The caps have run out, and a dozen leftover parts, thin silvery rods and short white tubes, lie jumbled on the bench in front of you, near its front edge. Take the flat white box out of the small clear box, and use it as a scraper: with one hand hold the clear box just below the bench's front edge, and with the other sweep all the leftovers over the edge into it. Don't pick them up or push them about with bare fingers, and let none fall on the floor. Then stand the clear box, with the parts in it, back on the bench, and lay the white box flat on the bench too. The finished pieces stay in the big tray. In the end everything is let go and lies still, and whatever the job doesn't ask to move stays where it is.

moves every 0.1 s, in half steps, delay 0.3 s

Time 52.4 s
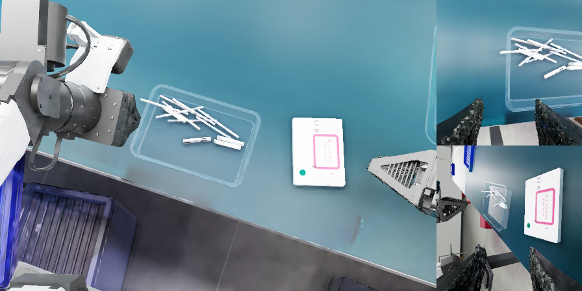C574 R551649281419544537548588499041 L472650302537589525590472466050

hold
hold
hold
hold
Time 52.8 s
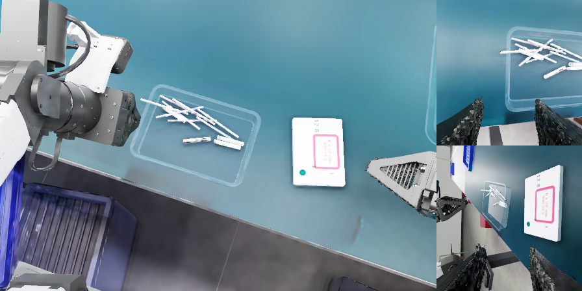C574 R551649281418544537547588499041 L472650302537589525590472466050

hold
hold
hold
hold
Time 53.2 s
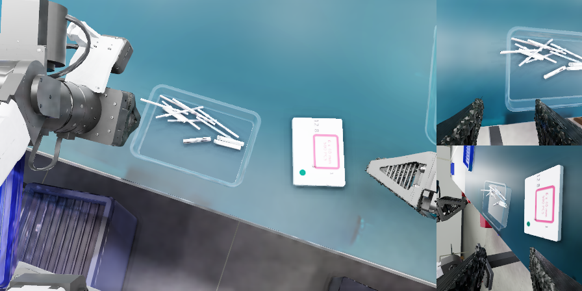C574 R551649281418544537547588499041 L472650302537589525590472466050

hold
hold
hold
hold
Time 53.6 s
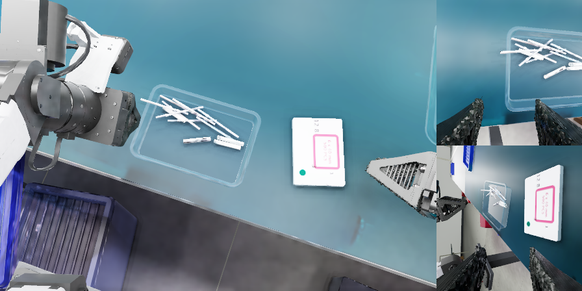C574 R551649281418544537547588499041 L472650302537589525590472466050

done
